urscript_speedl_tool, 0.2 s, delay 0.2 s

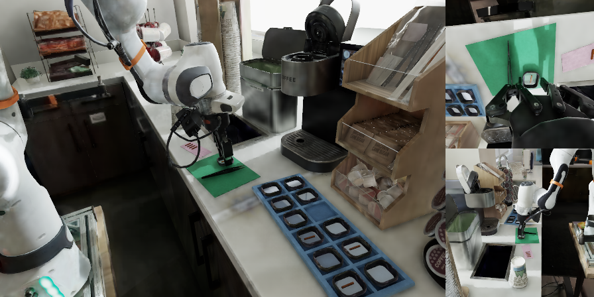R -33 450 744, 12 99 3, -31 0 95, 54. Camera 468, -4 49 87, 100 9 0

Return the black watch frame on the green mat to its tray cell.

speedl(in_tool([0.000, 0.000, 0.000, 0.00, 0.00, 0.00]), a=5)
rq_move(251)
